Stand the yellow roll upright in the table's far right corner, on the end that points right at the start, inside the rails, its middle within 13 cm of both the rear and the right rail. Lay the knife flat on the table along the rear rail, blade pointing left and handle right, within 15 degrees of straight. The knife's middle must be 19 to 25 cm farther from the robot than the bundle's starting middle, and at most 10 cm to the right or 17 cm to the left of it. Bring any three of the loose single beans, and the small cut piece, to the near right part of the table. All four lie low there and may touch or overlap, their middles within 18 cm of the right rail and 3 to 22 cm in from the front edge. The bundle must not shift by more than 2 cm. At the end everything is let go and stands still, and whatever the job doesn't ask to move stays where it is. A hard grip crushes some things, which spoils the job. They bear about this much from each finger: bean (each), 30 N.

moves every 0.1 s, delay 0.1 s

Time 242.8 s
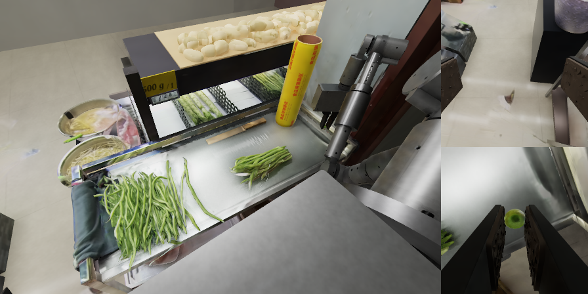C549 R603641396500600499600500494014e579622331 L349672264455561566584502555078e441608146 E468549

hold
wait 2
R503515502e497503492
R509549505500502500500e492508478
R510575502e487511466
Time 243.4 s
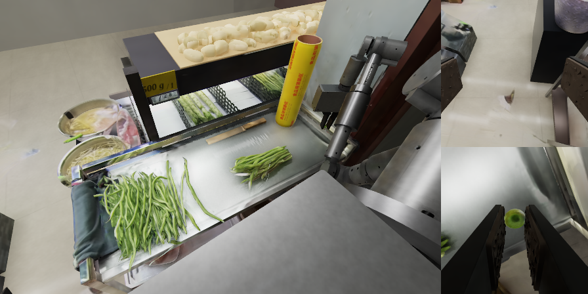C549 R604649399500600500600500494014e578623328 L349672264455561566584502555078e441608146 E468549

R507565496500502500500e489508471
R502530496e495504486
R499506498
hold
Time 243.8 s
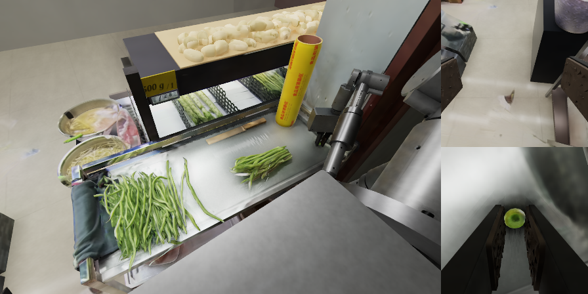C549 R606666397500600499600500492014e575625320 L349672264455561566584502555078e441608146 E468549

hold
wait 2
R500500500500500500507
R501500500500500500507
hold
